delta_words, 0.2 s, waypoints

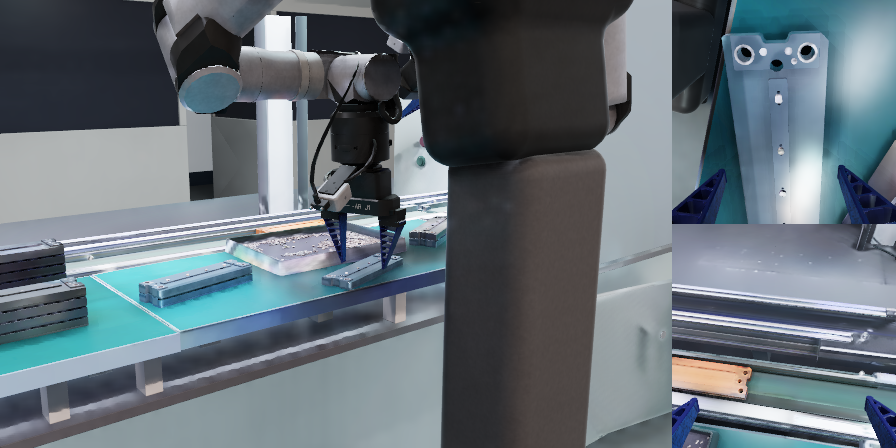R 100 68 1386, -59 58 56, 69 0 73, 103. L 41 274 1029, 0 100 0, -84 0 54, 73. Camera 298, 0 21 98, 100 0 0

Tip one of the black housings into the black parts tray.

L down 10 ccw 1 close 33
